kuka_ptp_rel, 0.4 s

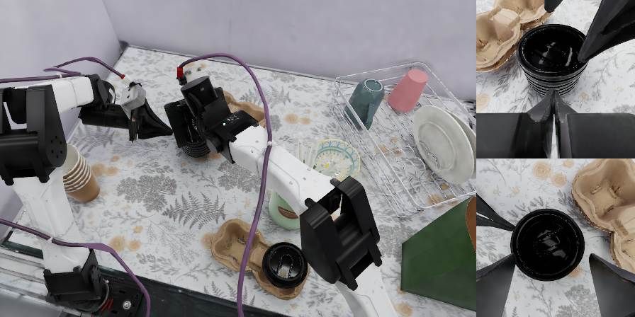R joints 52 138 124 -22 7 9, 412 191 115, 60 54 -60, 65 -76 -4, 83. L joints 17 123 84 -61 76 100, 403 269 84, 26 -94 -23, -96 -27 1, 0. Camera -31 -23 750, 51 13 -85, 24 -97 0

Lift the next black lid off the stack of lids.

R: PTP_REL {A1 0.02, A2 -0.33, A3 -0.51, A4 0.37, A5 0.02, A6 0.10}
R: GRIP(82.4)
L: PTP_REL {A1 0.07, A2 0.09, A3 0.02, A4 -0.06, A5 0.00, A6 0.11}
